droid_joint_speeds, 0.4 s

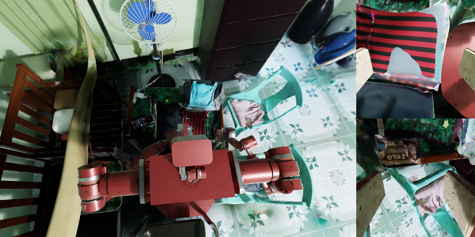R joints 88 -71 -104 -118 6 85 -64, 280 -318 211, 47 -4 -88, 88 -8 47, 50. L joints 66 108 -26 -76 -14 73 30, 315 -55 208, 20 -44 -88, -97 6 -25, 74. Camera -35 42 1453, 36 -2 -93, -9 -100 -1

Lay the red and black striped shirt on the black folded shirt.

[0.00, 0.00, 0.00, 0.00, 0.00, 0.00, 0.00, 0.32, -0.31, -0.06, 0.87, 0.45, -0.34, -0.69, -0.62, 0.00]
